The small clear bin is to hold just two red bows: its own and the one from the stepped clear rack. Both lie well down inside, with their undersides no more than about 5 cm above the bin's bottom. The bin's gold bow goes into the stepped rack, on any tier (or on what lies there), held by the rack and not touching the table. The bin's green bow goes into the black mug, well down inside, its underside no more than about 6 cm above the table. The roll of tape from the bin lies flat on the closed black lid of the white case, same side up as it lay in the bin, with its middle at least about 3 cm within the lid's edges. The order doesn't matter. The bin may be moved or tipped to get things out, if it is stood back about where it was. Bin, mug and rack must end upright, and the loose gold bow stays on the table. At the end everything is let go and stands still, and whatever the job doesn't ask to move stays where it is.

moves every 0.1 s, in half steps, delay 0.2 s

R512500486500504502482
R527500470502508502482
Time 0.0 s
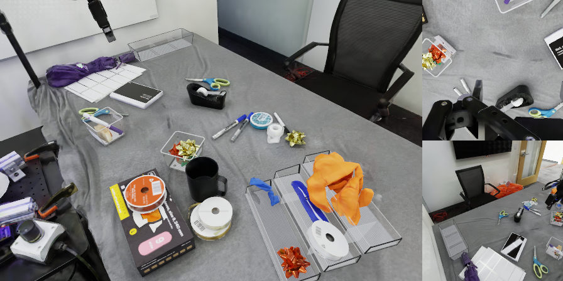C543 R425575443522598495463513592089e335472361

R553500441504518504484
R574500415504526506495
R596502390506534508500
R610504376508538510500
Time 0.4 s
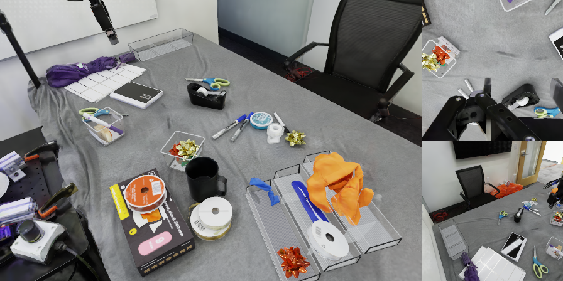C543 R429575438521598495467512594070e336472361

R616518370508540512500
R618532372510542514500
R614560384510544514500
R612584394512544514500
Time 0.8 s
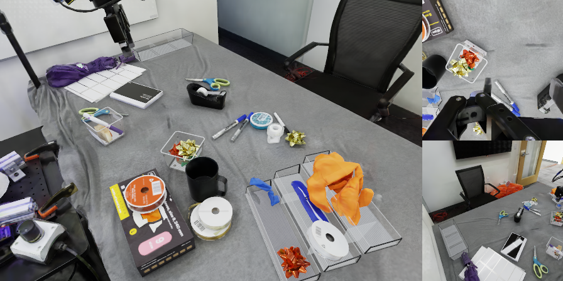C543 R444576419516598493487509599070e340472360

R604612410512544514500
R596632420512544512500
R589642430510544512500
R585646434510544510500
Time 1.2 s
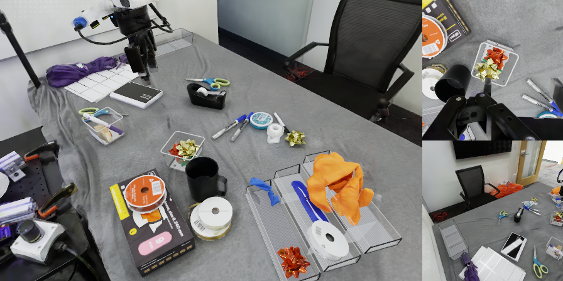C543 R461590399508600495511504599070e355474363

R577628445508540508500
R569612451508536508500
R555580467506528506500
R544554479504520504500
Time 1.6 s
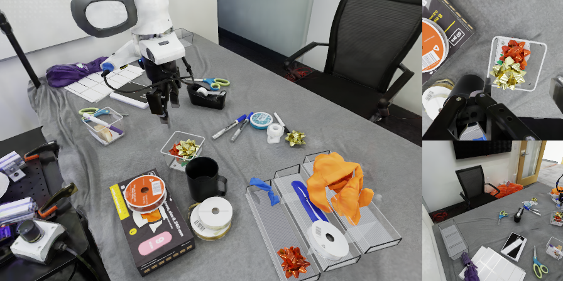C543 R469609390502600498528502596070e371478366

R530526493504514500500
R520508500504510500500
R514498502502508498500
R510496500502506498500
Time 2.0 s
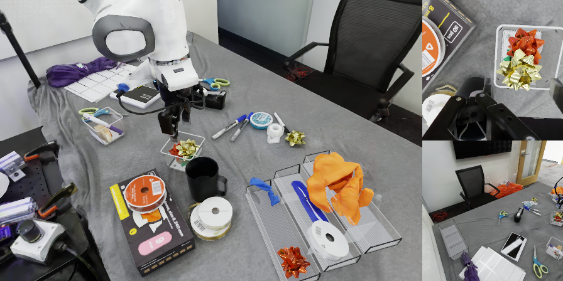C543 R474618386499600499536501593070e380483367

R508496500
R506498500
R506498500
R504498498
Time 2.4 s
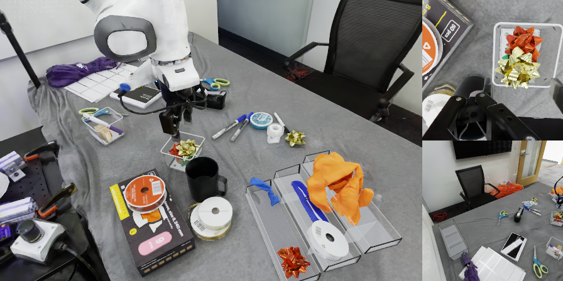C543 R475618386500600499537501593070e381483367

hold
hold
hold
hold
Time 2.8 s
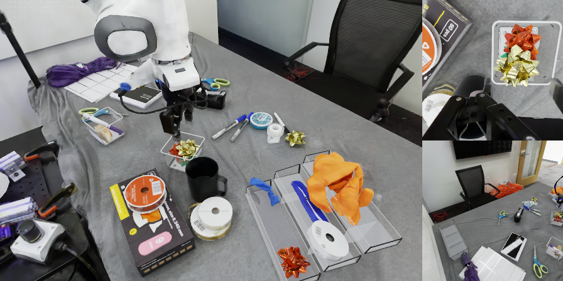C543 R475617386500600500539500592070e381483367

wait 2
R498518504
R498534506
R496552508
R494558510
R492554510
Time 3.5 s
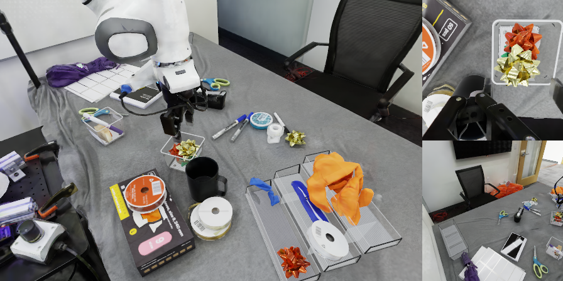C543 R476619386501600500539500592070e382484367

R492546510
R494536510
R494528510
R494520510
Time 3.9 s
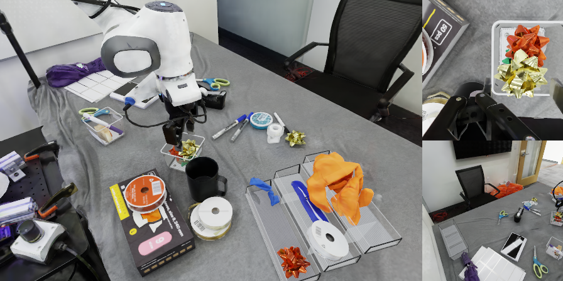C543 R475628386500600500539500592070e386487369

R496518510
R496518510
R496520510
R496518510
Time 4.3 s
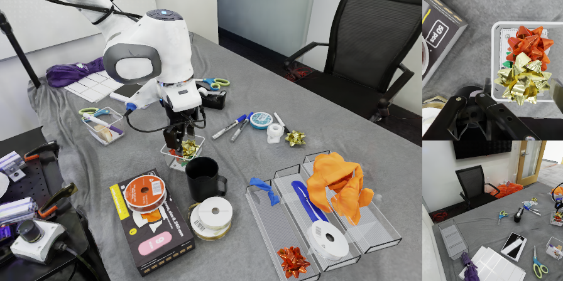C543 R475630386500600500539500592070e388488369

R496512510
R496508510
R496502510
R498500510
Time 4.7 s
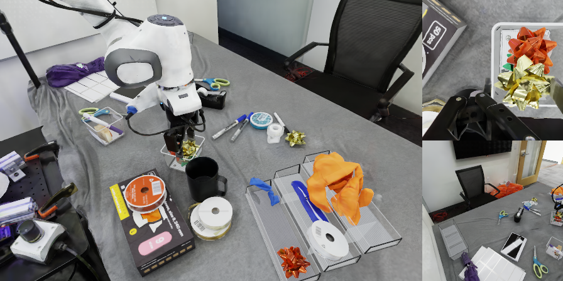C543 R475633386500600500539500592070e389489369

R498500510500500500460
R498500510500500500460
R498500508500500500460
R498500506500500500460
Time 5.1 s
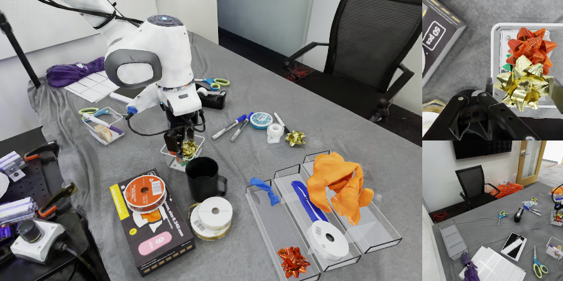C543 R475633386500600500539500592062e389489369

R498500502500500500460
R498500498500500500465
R500500498500500502474
R500500498500500502475
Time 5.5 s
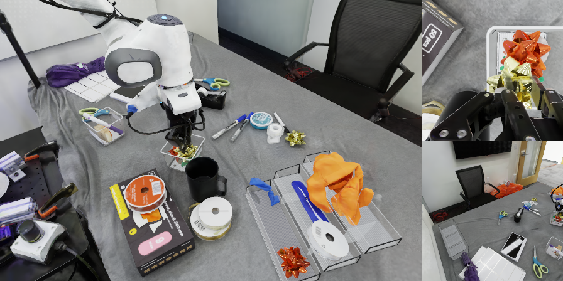C543 R475633388500600500539500592025e389489370

R500500498500500500475
R500500498500500500475
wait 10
R498482500
R498464500
R500430498500498502490
R500398494
R518382474500484502490
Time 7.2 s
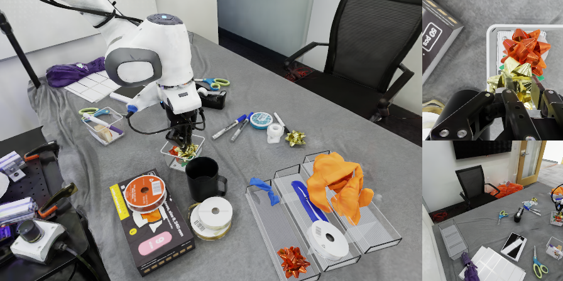C543 R476631388501600500539500592024e388488369

R535380455500472502490
R563404421500464502490
R588430396498462504490
R606462384498462504490
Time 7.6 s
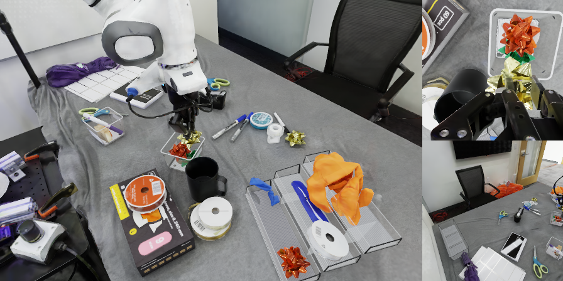C543 R481615383502600500531499595024e384485366

R618484380498464504490
R628504384500462506490
R634512387500462506490
R640520389500460506490
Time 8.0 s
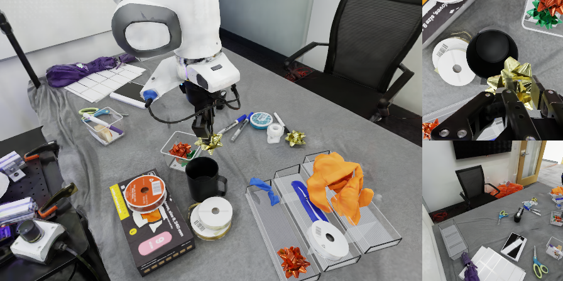C543 R494609367502600500518500598024e388488361

R642524391500460504490
R636544399500460504490
R630564406502458504490
R607580430502462504490
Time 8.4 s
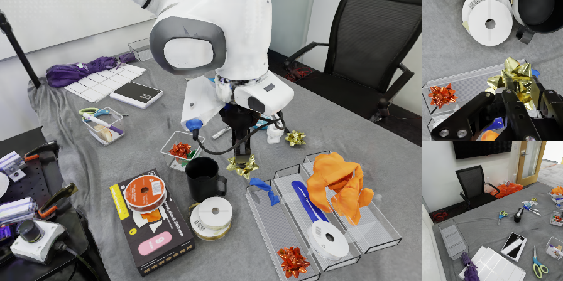C543 R512610348502600499500501600024e401499356

R591588448502464504490
R565576469502472504490
R546556485500478502490
R530528497500484502490
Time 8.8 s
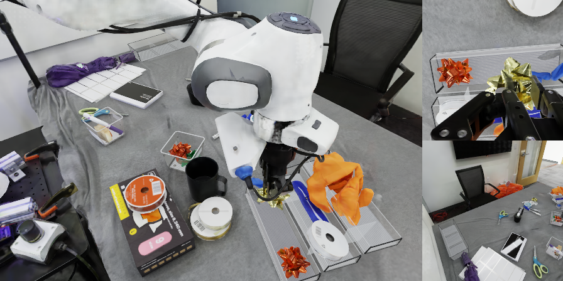C543 R527623336500600500483500599024e413516350

R518508502500488502490
R510494504500492502490
R504492502498492502490
R500494502498494502490
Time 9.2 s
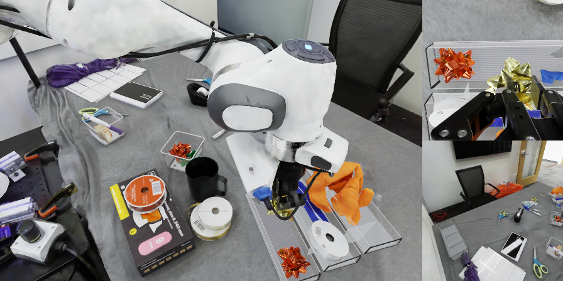C543 R531627335501600501479500598024e416524349

R498496502498494504490
R498498500498494504490
hold
hold
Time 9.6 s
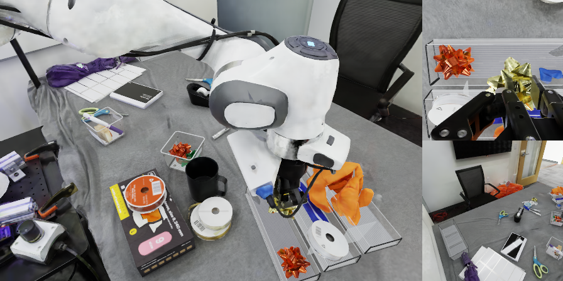C543 R531626335500600501477499597024e416525349

hold
hold
hold
hold
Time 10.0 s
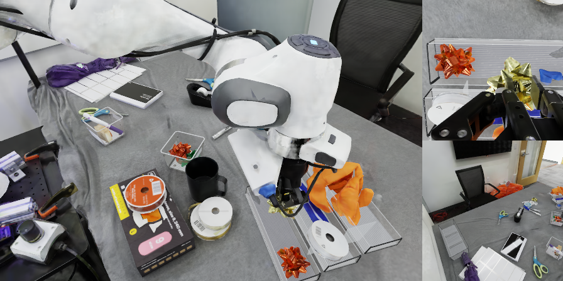C543 R531627335499600500476500597024e417525349

R500512502
R498528504
R498552504
R500564504
R504564504
